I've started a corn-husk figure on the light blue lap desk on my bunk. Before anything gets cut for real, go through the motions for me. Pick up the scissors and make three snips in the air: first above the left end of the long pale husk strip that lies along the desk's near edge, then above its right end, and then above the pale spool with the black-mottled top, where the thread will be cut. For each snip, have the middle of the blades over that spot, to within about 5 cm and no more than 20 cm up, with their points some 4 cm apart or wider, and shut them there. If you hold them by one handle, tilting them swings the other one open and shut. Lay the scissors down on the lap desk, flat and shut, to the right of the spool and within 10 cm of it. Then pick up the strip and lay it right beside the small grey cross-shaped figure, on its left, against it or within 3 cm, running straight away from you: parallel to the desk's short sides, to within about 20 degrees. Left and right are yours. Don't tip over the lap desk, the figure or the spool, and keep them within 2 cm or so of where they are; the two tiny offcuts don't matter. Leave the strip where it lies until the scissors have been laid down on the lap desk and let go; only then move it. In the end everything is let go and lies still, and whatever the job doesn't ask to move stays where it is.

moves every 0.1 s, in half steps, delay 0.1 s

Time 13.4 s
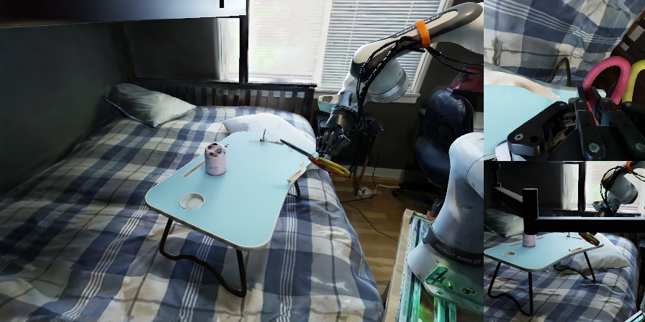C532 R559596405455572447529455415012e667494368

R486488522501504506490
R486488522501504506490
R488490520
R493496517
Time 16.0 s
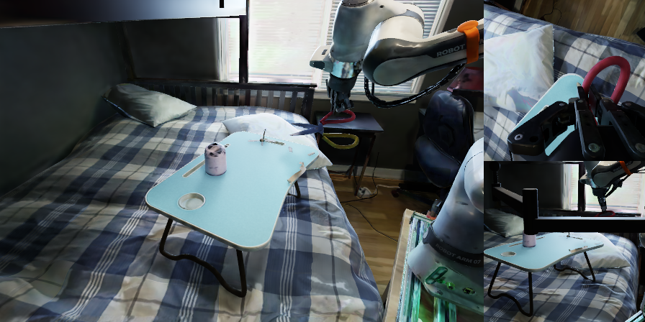C532 R577566441520584550525545414012e662494340

R520480514520508490490
R523494517507506497490
R526514523486506510490
R527528528470504521490
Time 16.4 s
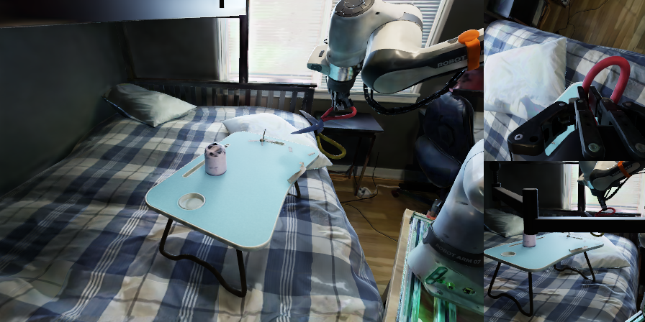C532 R577563442524579556526551418012e660494338

R523548531451500533490
R518558532439496543490
R507570526427494551490
R498578520420494556490
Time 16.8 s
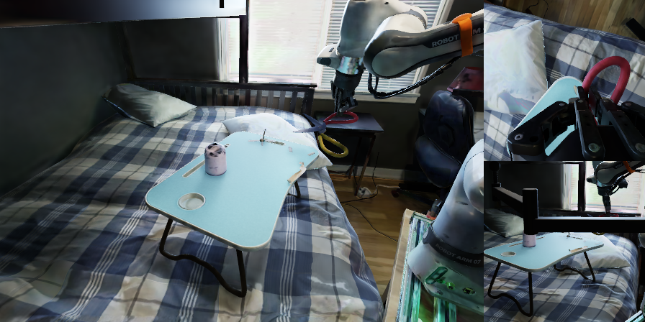C532 R582571445510594533519531407012e662494343

R486584510416494557490
R477586504415494559490
R470580496418492556490
R468574488421492550490
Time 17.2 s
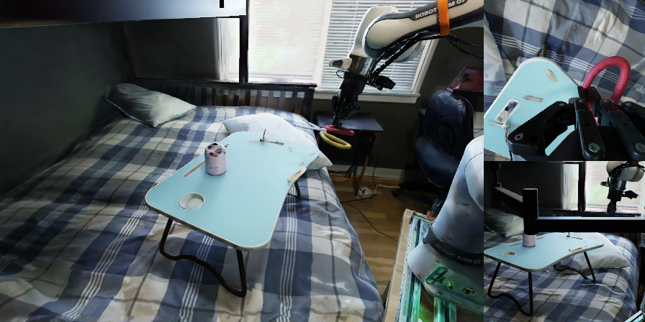C532 R581584445477597489517493402012e663492356

R468560486433492542490
R470548486443492534490
R475534491459492523490
R483524495471494515490
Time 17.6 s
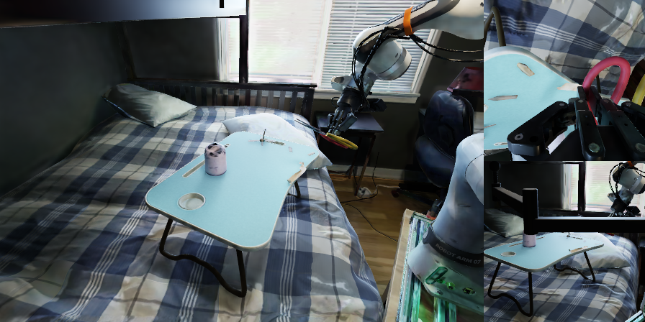C532 R577593441455578456525464410012e653490371

R488512498482494507490
R494504499489496502490
R500496498494496499490
R503492496
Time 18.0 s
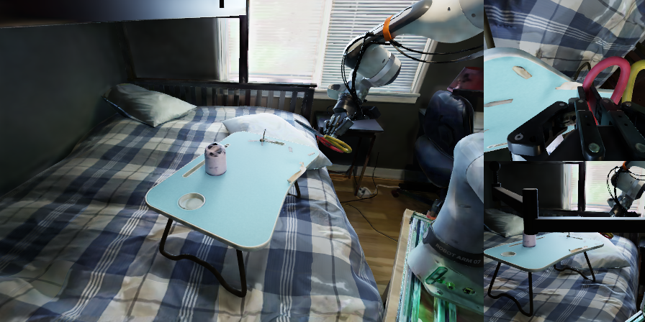C532 R575597441452572449529458414012e642490376

R503490494
R503492494
R503496494
R503498496
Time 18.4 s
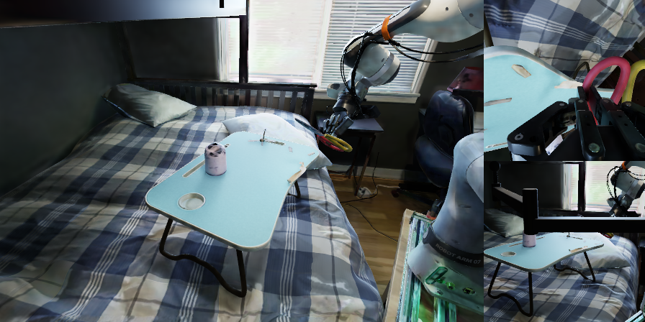C532 R575596441453571448529457415012e641490377

hold
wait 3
R504498503503500496490
R503496505507502495490
R494488509517500487490
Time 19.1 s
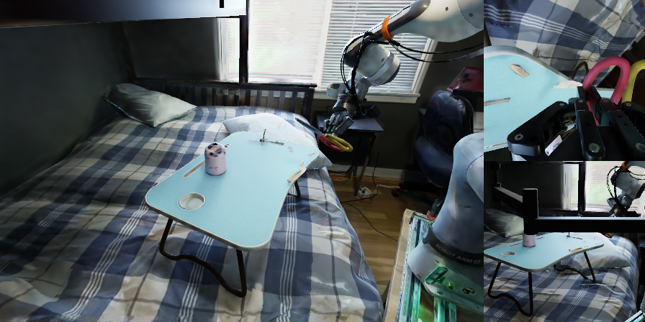C532 R575596441453571447530457415012e642490377

R482478511526502483490
R451458511539500477490
R427442508548500474490
R401426506559500470490
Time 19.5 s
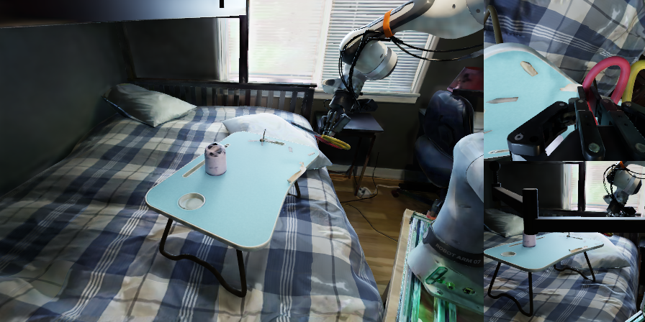C532 R573594444463581455527464411012e644490374

R384416502565500468490
R364408498574500465490
R350404498578498464490
R334402493580498462490
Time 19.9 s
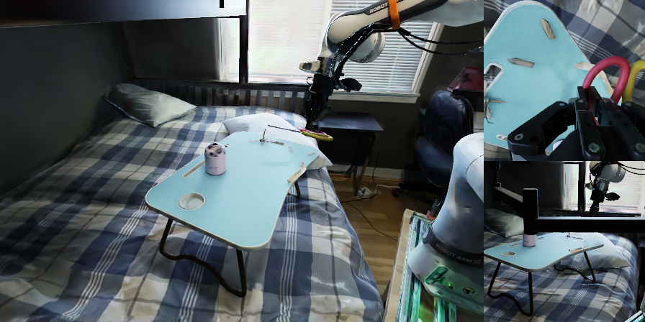C532 R556583443481597483526488404012e647489369

R325402491582496463490
R321410490580496466490
R323418489576498466490
R335428489569500468490
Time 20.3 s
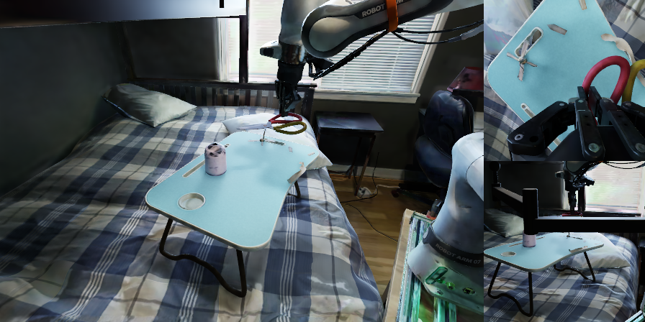C532 R532567439500597524531523408012e637489366

R345434489564500472490
R367446491555500476490
R388454491547500480490
R422466495535502488490
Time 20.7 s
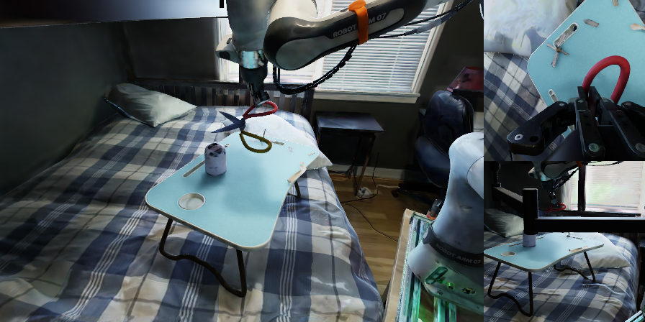C532 R511558435513583554538546420012e619491366

R449474500526502493490
R472486507508502500490
R486496510497500504490
R495512515477498512490
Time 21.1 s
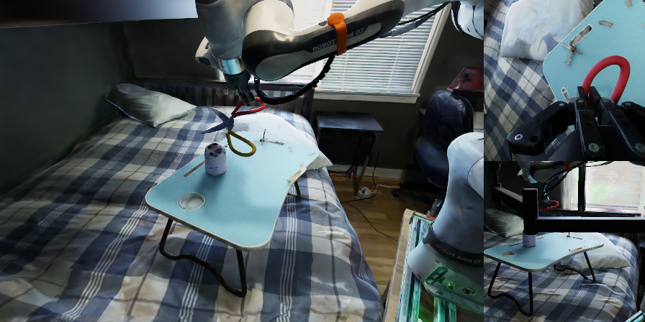C532 R504555434517576563540553425012e610494367

R500528520460498519490
R499548526439494529490
R502556531428492535490
R502568523416490543490
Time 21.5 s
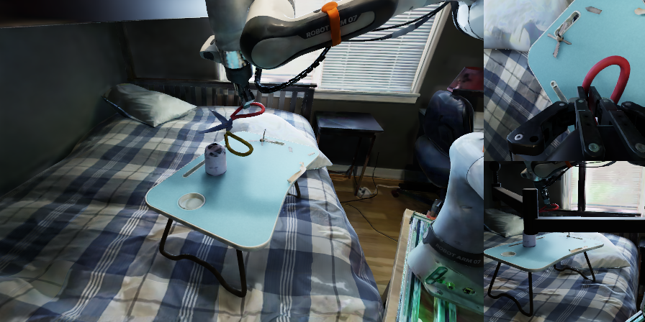C532 R504561437512589545535538414012e610494369

R502578513409490548490
R494584497407490549490
R488588490407492551490
R475586479413494549490
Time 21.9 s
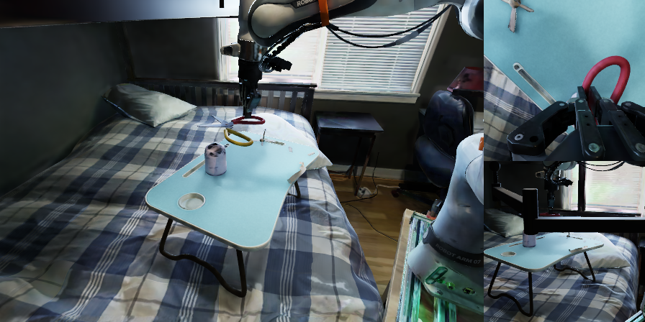C532 R505572438490599496533500406012e612495376

R472584474418494545490
R473572470427494539490
R473556468436496535490
R476534475452496527490
